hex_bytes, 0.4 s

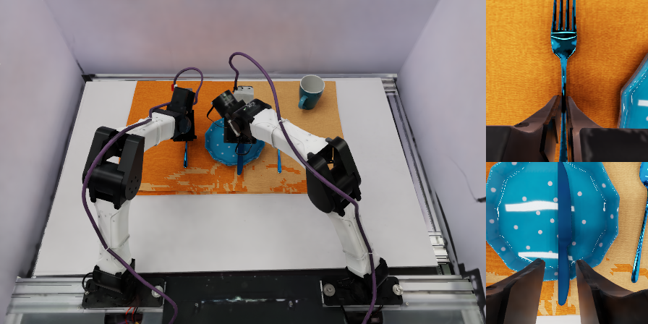R -2 869 598, 0 82 57, 100 2 -2, 34. L -176 934 649, -3 81 58, 100 1 4, 5. Camera 964, 1 86 51, 100 -1 0

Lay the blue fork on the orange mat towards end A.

8068077FD8008008009958027F18018067FE803FFF
